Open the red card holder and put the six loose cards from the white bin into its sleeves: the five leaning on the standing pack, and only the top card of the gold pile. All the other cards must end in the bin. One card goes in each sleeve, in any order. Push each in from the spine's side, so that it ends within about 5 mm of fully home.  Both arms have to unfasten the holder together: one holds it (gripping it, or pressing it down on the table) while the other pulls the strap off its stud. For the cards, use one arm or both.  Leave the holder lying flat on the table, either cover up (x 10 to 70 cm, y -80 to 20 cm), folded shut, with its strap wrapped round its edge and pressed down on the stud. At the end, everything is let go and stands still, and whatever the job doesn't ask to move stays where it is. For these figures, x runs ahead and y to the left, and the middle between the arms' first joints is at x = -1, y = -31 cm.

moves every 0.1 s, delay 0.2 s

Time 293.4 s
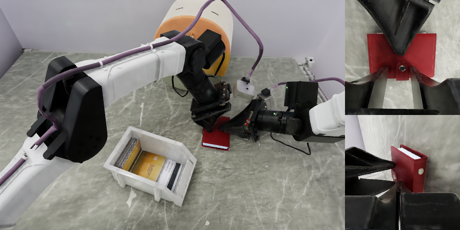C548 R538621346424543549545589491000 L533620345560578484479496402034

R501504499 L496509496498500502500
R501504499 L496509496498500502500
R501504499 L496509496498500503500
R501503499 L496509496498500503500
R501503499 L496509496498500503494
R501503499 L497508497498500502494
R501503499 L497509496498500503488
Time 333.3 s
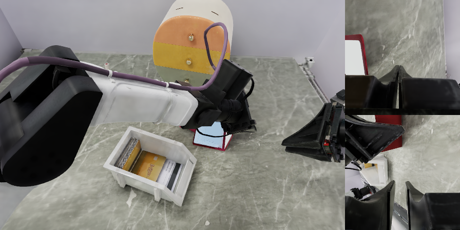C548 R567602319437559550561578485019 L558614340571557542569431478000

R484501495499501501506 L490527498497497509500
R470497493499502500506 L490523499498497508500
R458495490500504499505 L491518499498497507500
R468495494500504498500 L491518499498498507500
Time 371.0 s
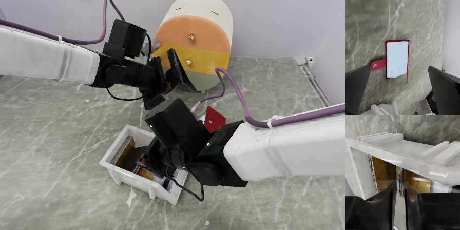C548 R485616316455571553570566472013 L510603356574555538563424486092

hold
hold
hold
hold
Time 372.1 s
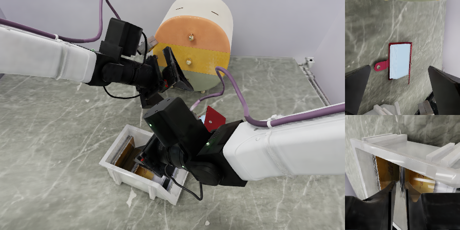C548 R484615317453570554569567473025 L506603360573555542564424488092

R496499500499502498521 L487469514507496497500
R496500498499502497513 L493476509505498498500
R496500497498502497522 L498483504504499499500
R496500497498502497513 L500486503503500499500
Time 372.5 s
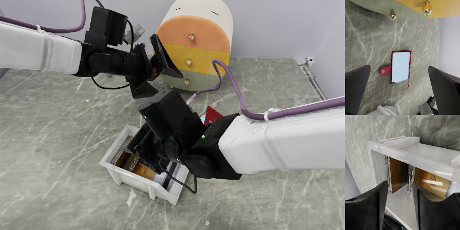C548 R481612319452568555567569473050 L501597365571551548563423489092

R496499498499502497522 L500487502503500499500
R497500498499502497513 L500487502503500499500
R497502498499502496509 L500488502
R497503498499502496500 L500490501
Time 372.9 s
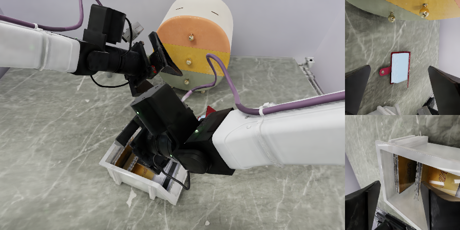C548 R478610320452568555567569473075 L501596365572551548563423488092

R497504498499502496500 L500494501
R498504498499501497500
R498504498499501497500 L500503500
R498504498499501497500 L500503500
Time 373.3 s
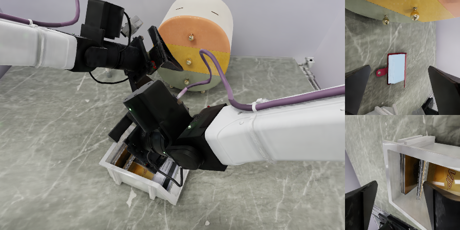C548 R476609320453568556567569473075 L501593366572549549562423486092

R497504498498501497500 L500503500
R497503498499501497500 L500503500
R497504498499501497500 L500503500
R497504498499501497500 L500503500
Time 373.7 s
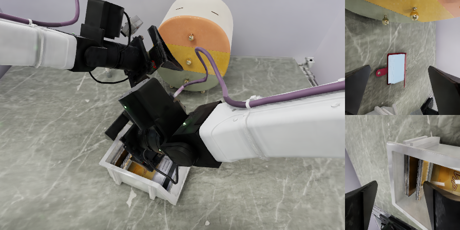C548 R474608321453568556567569473075 L501593366572549549562423486092

R497504498499501497500 L500503500
R497504498499502496500 L500503500
R499504497499502496500 L500503500
R501505496499502496500 L500503500
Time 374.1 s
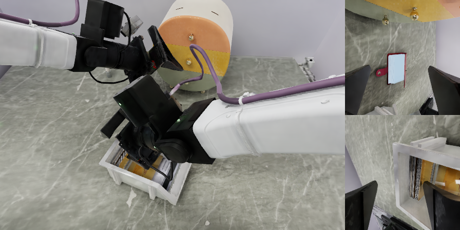C548 R472608322452568555567569473075 L501593366572549549562423486092

R502504496499501497500 L500503500
R503504496 L500503500
R502504496 L500503500
R503504496 L500503500
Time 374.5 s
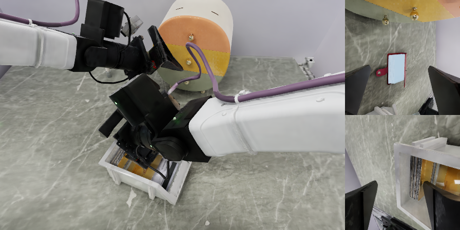C548 R472608322454569555568568472075 L501593366572549549562423486092

R503503497 L500503500
R502502499 L500503500
R502501500 L500502500
L500502500
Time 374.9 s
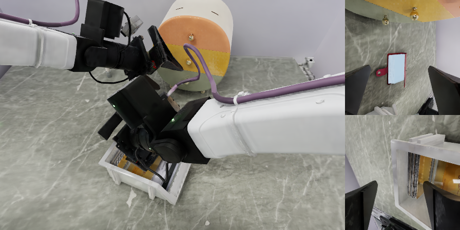C548 R472609321455570555569567472075 L501593366572549549562423486092

L500502500
L500502500
L500502500
R500500500500500501514 L500502500
R500500500500500501514
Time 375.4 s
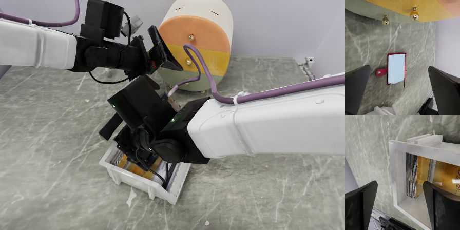C548 R472609321456571555569566471075 L501593366572549549562423486092

R500500500500500501511
hold
hold
hold
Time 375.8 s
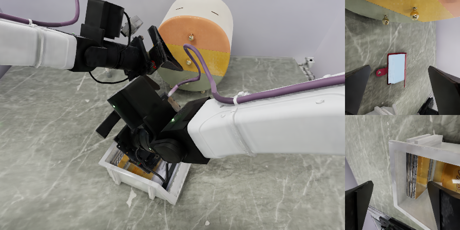C548 R472609321455570555569566471089 L501593366572549549562423486092

R500495500
R500490500501500502500
R500486500502500503500
R500481500503500504500
R505481498503500504491
R509482496503500504491
R514486494503501504483
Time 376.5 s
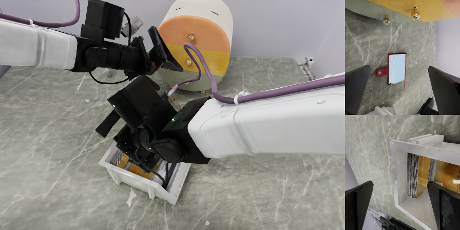C548 R472607321455569556568567472087 L501593366572549549562423486092

R517490493502501503489
R518492494502501503481
R517492495502501503488
R516492497503502503481
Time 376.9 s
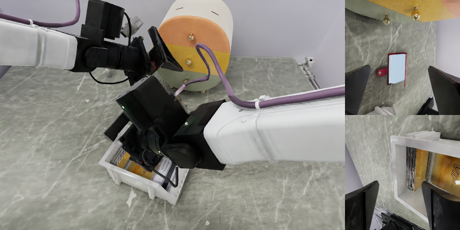C548 R476606318453568557567569473067 L501593366572549549562423486092

R515493497503502503489
R511497499502502503492
R508500501502502502500
R504503503
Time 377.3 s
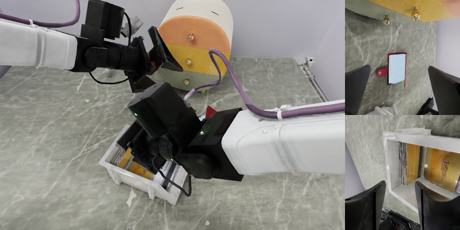C548 R480606316453567557566570473049 L501593366572549549562423486092

R503506503
R503506504
R503508504
R503511504
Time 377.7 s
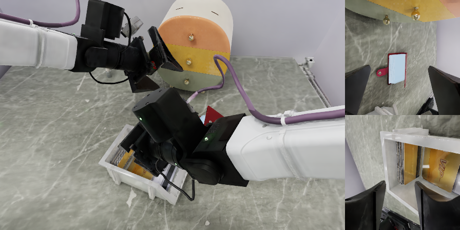C548 R480606316452565558565572474049 L501593366572549549562423486092

R503514503
R504516503
R504516503
R504514504
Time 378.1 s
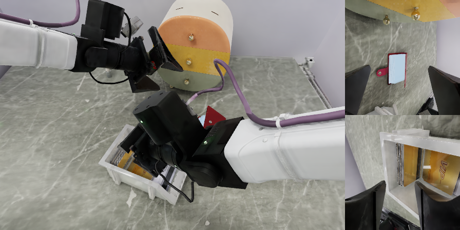C548 R480608316451565559564572474049 L501593366572549549562423486092

R504511503
R504509503
R504507503
R505506503
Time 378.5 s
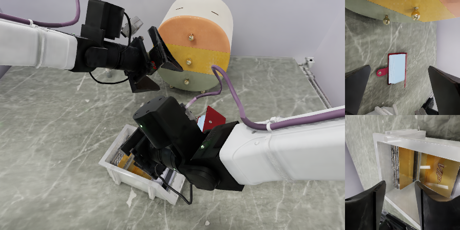C548 R479610317451564559564572474049 L501593366572549549562423486092

R505507502
R505507502
R504507501
R503505501
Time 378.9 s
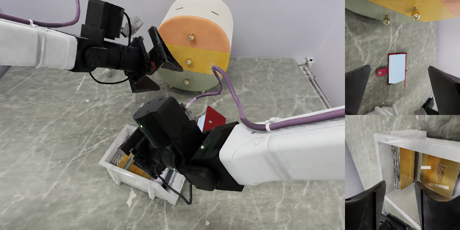C548 R479610317451564559564572474049 L501593366572549549562423486092

R502502501
hold
hold
hold
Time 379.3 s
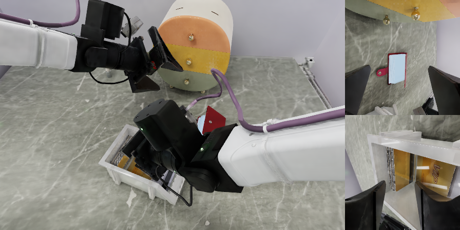C548 R480612317452565559565572473049 L501593366572549549562423486092

R501502500
R501504500499500499500
R501506500499500499506
R501507500499499498506
R500505500499499499505
R500502499
hold
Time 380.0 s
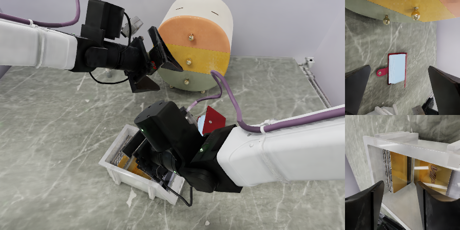C548 R481614317453566559565571473054 L501593366572549549562423486092

hold
hold
R499500498
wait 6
R499500499500499500494
R499500499500499500494
R499500500500500500495
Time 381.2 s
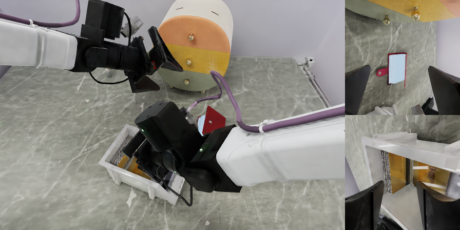C548 R481614317453566558565571473053 L501593366572549549562423486092

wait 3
R500501500
R500503500
R500504500499500499500
R501506499
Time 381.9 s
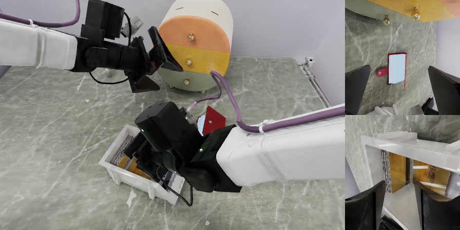C548 R480614317453566558565571473049 L501593366572549549562423486092

R501507499
R501506499499500498500
R501506499
R501506499
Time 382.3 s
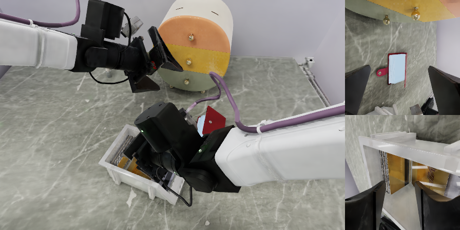C548 R481615317453567558566570472049 L501593366572549549562423486092

R501505499
R501504500
R501503500
R501503500
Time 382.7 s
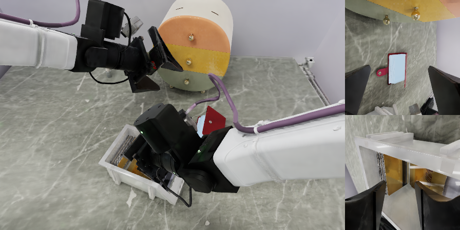C548 R481616317454567558566569472049 L501593366572549549562423486092

R501503499
R501503499
R501502499
hold
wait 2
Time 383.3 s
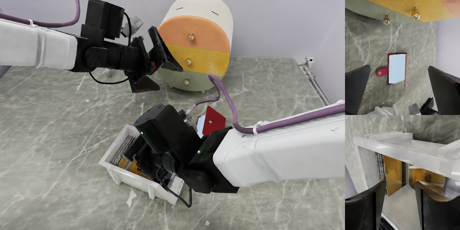C548 R481616316454567558567569472049 L501593366572549549562423486092

R500498500
R500496501
R500493501501500501500
R499491501
R499491501
R499491501
R499491501
R499491500
R499491500
R499492501
R499492501
R499492501
R498493501
R498495502
R498497502
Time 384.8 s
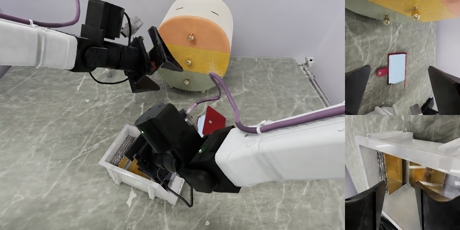C548 R481615316454567558566569472049 L501593366572549549562423486092

R498498502
R498498501
R498499501
hold
hold
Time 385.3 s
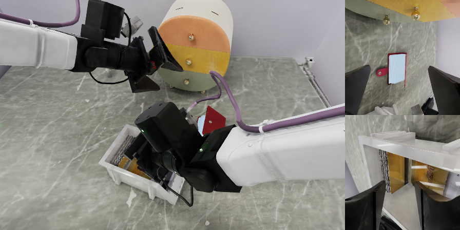C548 R481614316453567558566570473049 L501593366572549549562423486092

hold
R499500501500501501495
R500500501500501500495
hold
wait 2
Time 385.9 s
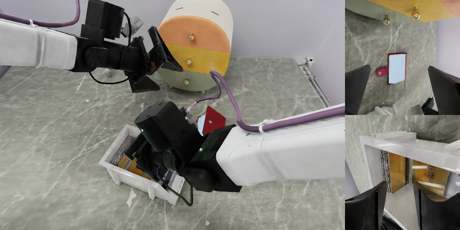C548 R481614317453567558566570473044 L501593366572549549562423486092

hold
R501502500
R501504500
R501505500
R502506501
R502507500499501499500
R502508500
R501508500
R502508500
R502508500
R502507500
R501508500
R501507500
R501505500
R501502500
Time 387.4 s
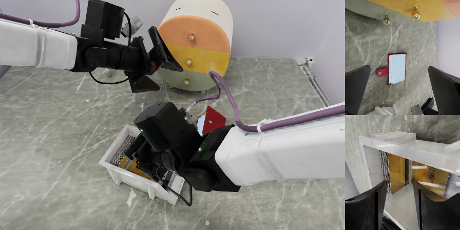C548 R481615317454567558567569472044 L501593366572549549562423486092

hold
hold
R502501499
R502502499
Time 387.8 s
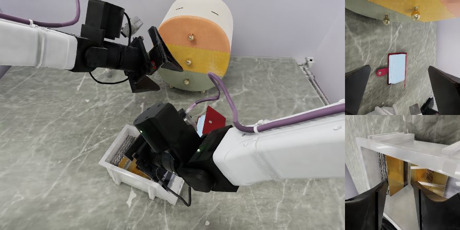C548 R481615317454567558566570472044 L501593366572549549562423486092

R502502499
R501498499
R501495499500499501500
R500491500501500502500
R500488500
R499490499
R500492499
R501494499501499501500
R501496499500499500500
R500496499
R500495499
R500495499
R500495499
R500495499
R500495499
R500495499
R500495499
R500496499
R499497499
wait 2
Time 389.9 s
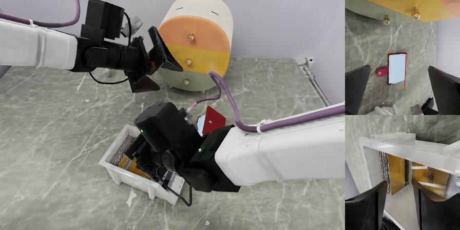C548 R481614317454567558566570472044 L501593366572549549562423486092

hold
hold
hold
R499500500
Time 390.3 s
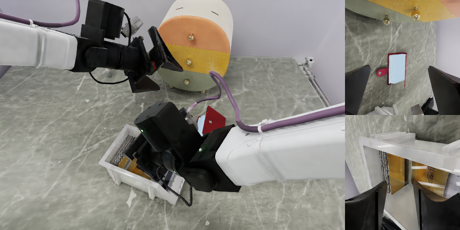C548 R481614317454567558566570472044 L501593366572549549562423486092

R499501500
R500502500
R500503500
R500503500
R500503500
R500503500
R500503500
R500503500
R500503500
R501504500
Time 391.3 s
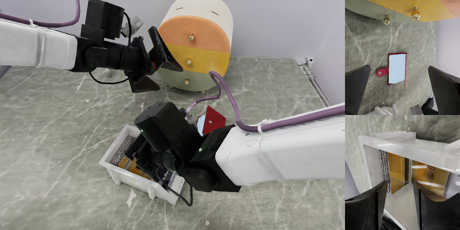C548 R480614317453567558566570473044 L501593366572549549562423486092

R502505499
R502506499
R502505499
R501504500
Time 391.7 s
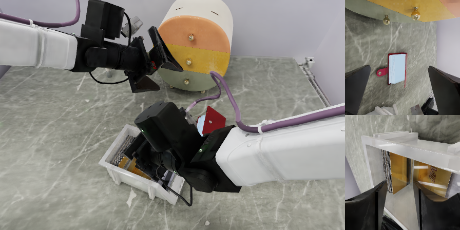C548 R480614317453566558565571473044 L501593366572549549562423486092

R501503500
R501503500
hold
hold
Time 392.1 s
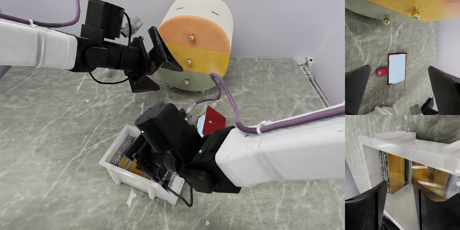C548 R481615317453567558566570473044 L501593366572549549562423486092

hold
hold
R500500500500500499488
R500500500500500499488
R500500500500500499491
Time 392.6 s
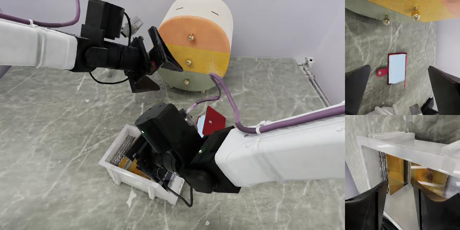C548 R481615317453567558566570473041 L501593366572549549562423486092

hold
hold
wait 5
R501501500499501499513
R501501500500501499513
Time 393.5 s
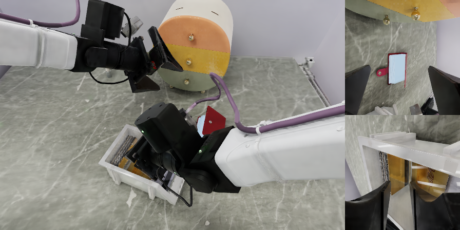C548 R481615317453566558566570473032 L501593366572549549562423486092

R500500500500501500510
R498497502
R498497503
R498497503
